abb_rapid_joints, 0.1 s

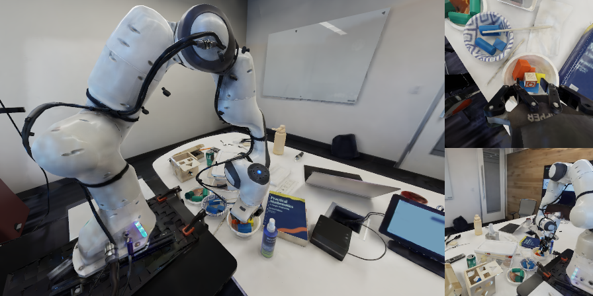R joints -29 40 4 -134 78 165 22, 376 -179 65, 17 25 -95, 80 -60 -2, 58. Camera -17 -457 660, 62 65 -44, 71 -70 -2
MoveAbsJ [-29.3,40.3,3.7,-134.3,78.4,165.0,22.2], vmax, fine, tool0;
g_MoveTo 57.9;

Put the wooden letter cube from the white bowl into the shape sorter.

MoveAbsJ [-30.1,40.4,4.1,-134.1,79.3,164.9,19.7], vmax, fine, tool0;
g_MoveTo 18.3;
